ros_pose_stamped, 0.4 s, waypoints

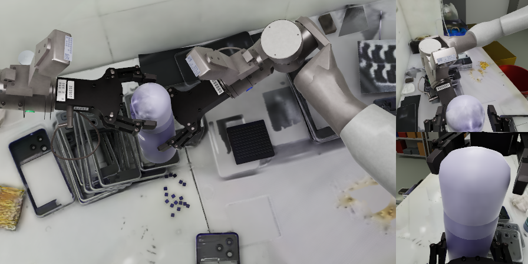R 472 -2 184, -21 91 -35, 97 23 0, 63. L 472 2 299, -22 -94 -28, -97 23 -1, 70. Camera 101 23 1061, 37 -10 -93, -26 -97 0
right_pose: {position: {x: 0.4723, y: -0.0024, z: 0.1841}, orientation: {x: -0.510, y: -0.643, z: -0.356, w: 0.447}}
right_gripper: {position: 0.0628}
left_pose: {position: {x: 0.4717, y: 0.0023, z: 0.2994}, orientation: {x: 0.494, y: -0.628, z: 0.378, w: 0.469}}
left_gripper: {position: 0.0696}

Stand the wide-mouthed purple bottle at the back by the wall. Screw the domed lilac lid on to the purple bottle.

right_pose: {position: {x: 0.4790, y: -0.0015, z: 0.1850}, orientation: {x: -0.521, y: -0.634, z: -0.363, w: 0.442}}
right_gripper: {position: 0.0215}
left_pose: {position: {x: 0.4800, y: 0.0406, z: 0.3011}, orientation: {x: 0.562, y: -0.570, z: 0.424, w: 0.424}}
left_gripper: {position: 0.0702}
